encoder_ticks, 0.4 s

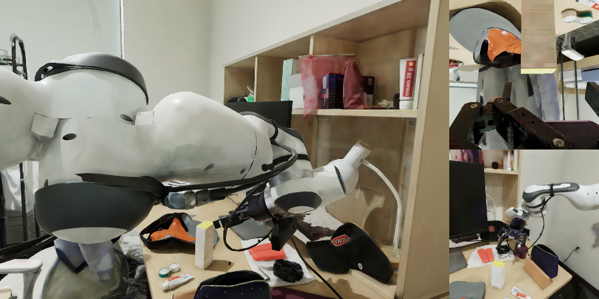R joints -42 76 61 -69 -4 95 -112, 639 120 166, -37 80 -47, -91 -42 -1, 80. Camera 234 -495 472, 54 83 -14, 84 -55 2
1567,2917,2739,1264,2005,3131,777,80

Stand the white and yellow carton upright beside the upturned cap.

1567,2917,2740,1270,2004,3114,786,80
